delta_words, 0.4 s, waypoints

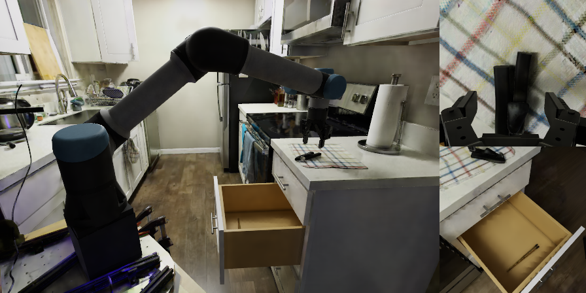R 399 307 870, -1 100 0, 56 0 -83, 64. Camera 373, 0 34 94, 100 1 0

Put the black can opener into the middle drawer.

R left 1 down 44 near 1 tipaway 0 open 1
